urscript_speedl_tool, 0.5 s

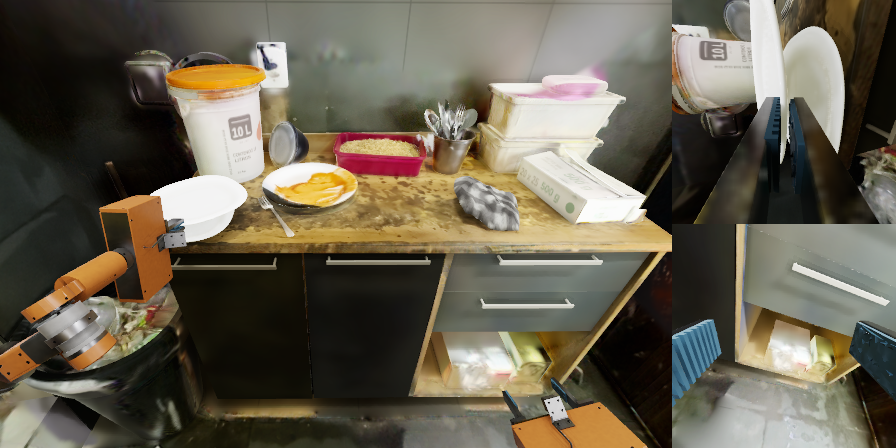R 395 643 323, 0 38 92, 95 -29 12, 88. L -321 378 523, 3 30 95, -1 95 -30, 5. Base. Camera 456, 0 58 81, 100 0 0

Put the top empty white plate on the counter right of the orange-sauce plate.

speedl(in_tool([0.000, 0.000, 0.000, 0.00, 0.00, 0.00]), a=5) # right
rq_move(0) # right
speedl(in_tool([0.163, -0.131, -0.054, 0.00, 0.24, 0.07]), a=5) # left
rq_move(255) # left
set_base([0.000, 0.000, 0.002])
